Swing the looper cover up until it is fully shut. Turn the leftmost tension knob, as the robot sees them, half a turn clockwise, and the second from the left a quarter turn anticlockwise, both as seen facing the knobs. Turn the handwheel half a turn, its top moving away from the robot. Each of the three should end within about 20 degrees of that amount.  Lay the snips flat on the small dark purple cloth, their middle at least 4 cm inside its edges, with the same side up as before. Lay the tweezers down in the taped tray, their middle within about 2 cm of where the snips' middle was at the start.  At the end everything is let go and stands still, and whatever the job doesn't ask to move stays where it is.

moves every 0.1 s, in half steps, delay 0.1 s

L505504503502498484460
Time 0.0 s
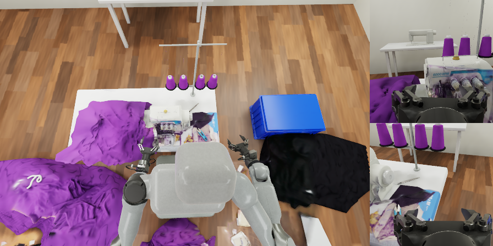C573 R583799321475559577595501530090e603728174 L446793320510524597599501490090e431745164

L511508505503494470460
L513514505502492466460e483512512
L515514506503494464474e470512513
L517514506503496464485
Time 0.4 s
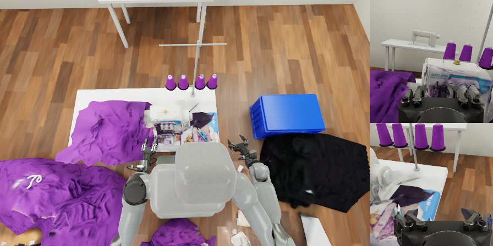C573 R583799321475559577595501530090e603728174 L448794321510519598597478494040e431747166

L515514508502494466494
L513512507502492466500
L513512505503494464500e482516514
L513514505503494464500e473514516
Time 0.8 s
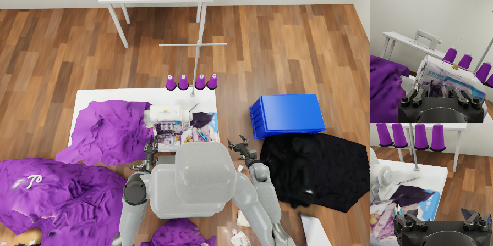C573 R583799321475559577595501530090e603728174 L451796322510514599588453498035e431750168

L515516506502494466500
L517514506503494464500
L515512508503494464500
L513514507503494464500e490520516
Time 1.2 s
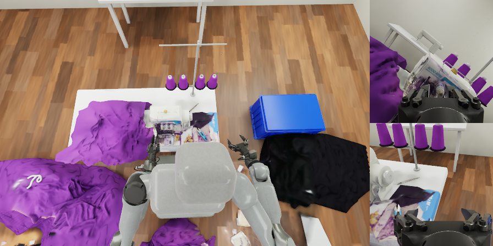C573 R583799321475559577595501530090e603728174 L454799323508510599573431500035e429754170

L513512507503494464500e485520517
L517514506502494466500
L517512506502494466500
L515514506503494464500e498520516
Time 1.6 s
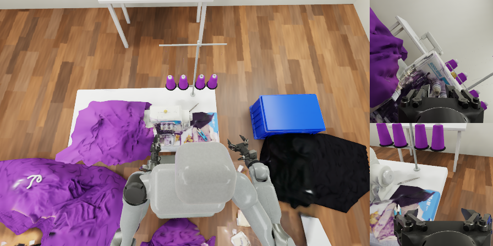C573 R583799321475559577595501530090e603728174 L456801325505506600552415502035e430758173

L515514506503494464500e491520518
L517514506502494466500
L515512508502494466500
L515512508502494466500e502520515
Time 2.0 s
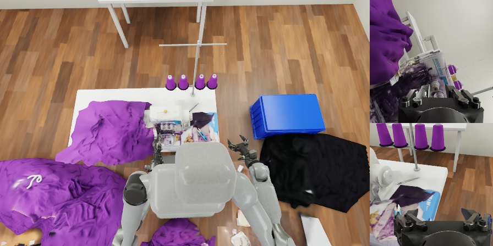C573 R583799321475559577595501530090e603728174 L459803326502502600528404502035e431762175

L513512505503494470500e493520519
L514508503503498478500
L511510505501496478500
L511508505502494474500
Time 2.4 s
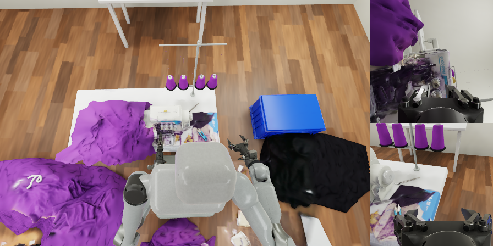C573 R583799321475559577595501530090e603728174 L461804327498501600509400501035e431765178

L511508505501496478500e488514516
L506506501500498490500e474508514
L504500501
hold
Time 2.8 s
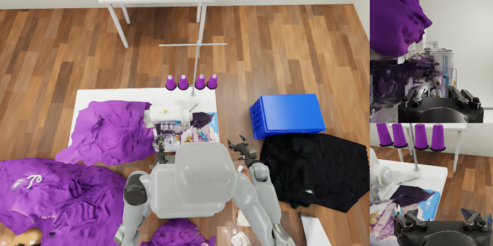C573 R583799321475559577595501530090e603728174 L462805328496500600499400500035e431767180

hold
hold
L500500515
L500500527
L499498529e481518526
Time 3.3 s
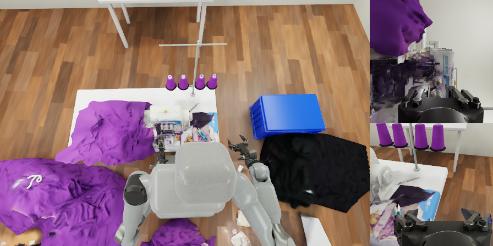C573 R583799321475559577595501530090e603728174 L462805331496500600499400500035e430769182

L501500521e476514523
L502500515
L503502513
L501502513
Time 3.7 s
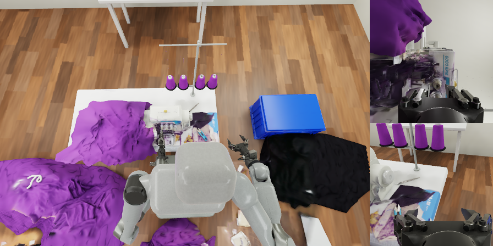C573 R583799321475559577595501530090e603728174 L462805334496500600500400500035e428771185

L500500515
L500500515e486508515
L501500511e484506515
L501502504500502500494
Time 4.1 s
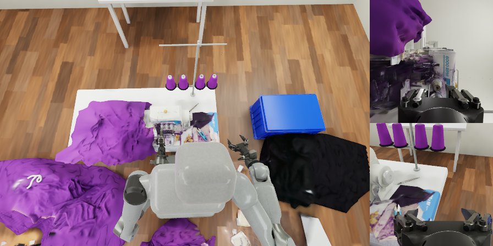C573 R583799321475559577595501530090e603728174 L462805336496500600500400500035e427772187

L501502502500502500494
L500500500500500500488
L500500500500500500488
L500500500500500500488
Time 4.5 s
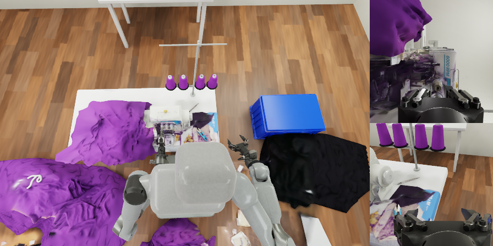C573 R583799321475559577595501530090e603728174 L462805337496500600499400500022e426773188

L500500500500500500488
L500500500498500500490
L500500500498500500494
L500500500500500500494
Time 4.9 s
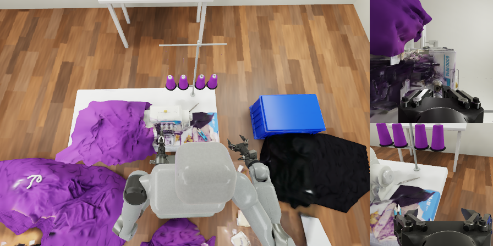C573 R583799321475559577595501530090e603728174 L462805337496500600499400500019e426773188

L500500500500500500494
L500500500500500500504
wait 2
L500500500499500520500
L500500500498500541500
L500500500498500565500
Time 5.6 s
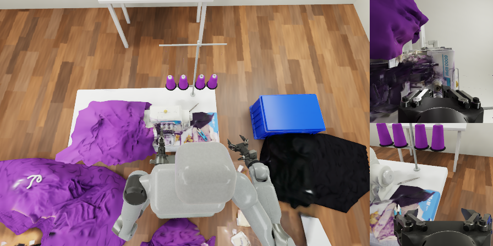C573 R583799321475559577595501530090e603728174 L462805337496500600514401501019e425772188

L500500500497500586500e510498492
L500500500496500592500e532498481
L500500500496498592500
L500500500496500592500
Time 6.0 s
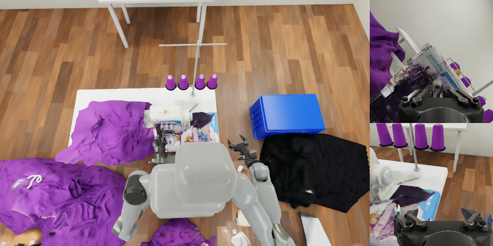C573 R583799321475559577595501530090e603728174 L462805337496500600573432503018e426772187

L500500500496500590500
L500500500496500590500
L500500500496500592500
L500500500496500592500
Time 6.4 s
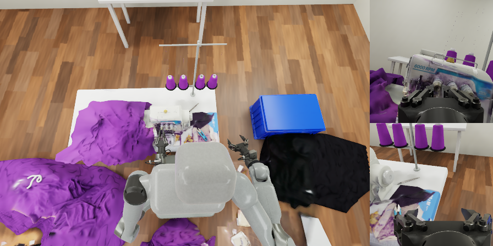C573 R583799321475559577595501530090e603728174 L462805337497500600600494503018e429772186

L500500500498500592500
L500500500498500590500e476504515
L500502500496500590500e466504520
L500500500496500592500
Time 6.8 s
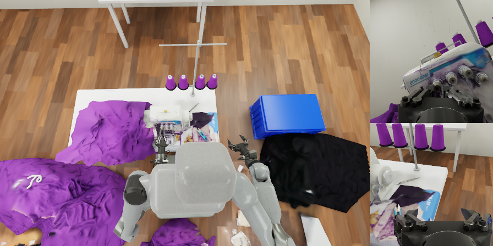C573 R583799321475559577595501530090e603728174 L462805337497500600580560503018e426773188

L500500500498500592500
L500500500498500592500
L500500500498500592500
L500500500497500571500
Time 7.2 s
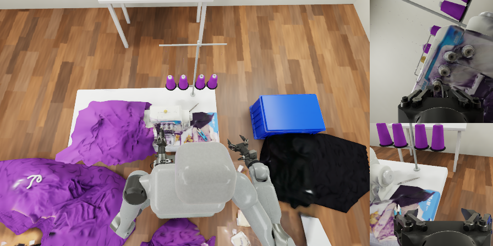C573 R583799321475559577595501530090e603728174 L462805337496500600523597501018e422773191

L500500500497500553500e518502492
L500500500500500527500e532502481
hold
hold
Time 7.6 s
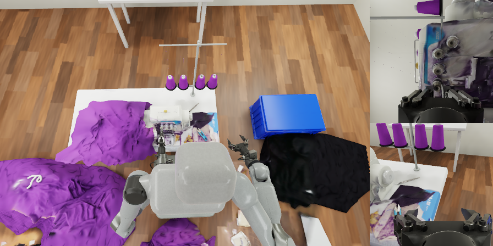C573 R583799321475559577595501530090e603728174 L462805336496500600501600500018e422774191

hold
hold
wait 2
L500500500500500500516e527500484
L500500500500500500516e527500484
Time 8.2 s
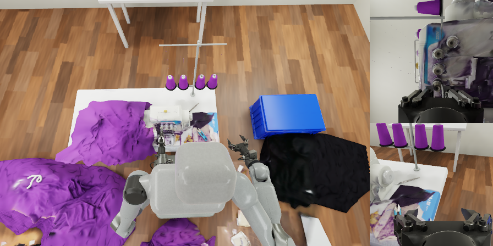C573 R583799321475559577595501530090e603728174 L462805337497500600501600500021e422774191

L498502500500500500513
hold
hold
hold
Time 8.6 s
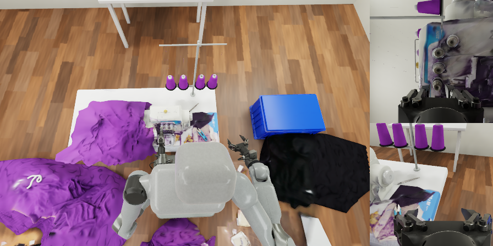C573 R583799321475559577595501530090e603728174 L462805337497500600501600500033e425773190

hold
L500502485499500487500
L501502471500500475500
L508498469502498468500e538480462
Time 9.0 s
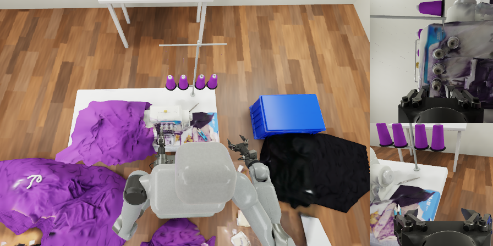C573 R583799321475559577595501530090e603728174 L462805334497500600510600500033e427772187

L515498475501498463500e539484467
L525498484501498463500
L533498494503500464500
L525498498501500478500
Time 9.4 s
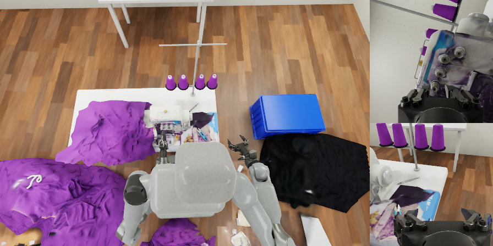C573 R583799321475559577595501530090e603728174 L467805330496500600536593502033e432771183

L517502506500500477500e490510514
L517500513501500469500e484516521
L517494513503502480500
L507498512500502482500
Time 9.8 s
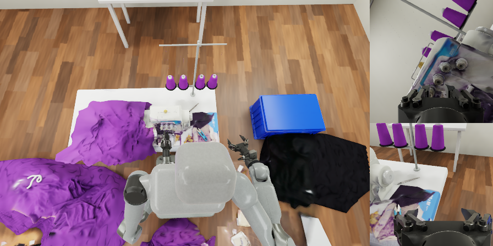C573 R583799321475559577595501530090e603728174 L470806332496500600552586502033e432773186

L502498515501500478500
L498494518502498476500e485512519
L497496512502500484500e474510520
L501496511501502486500
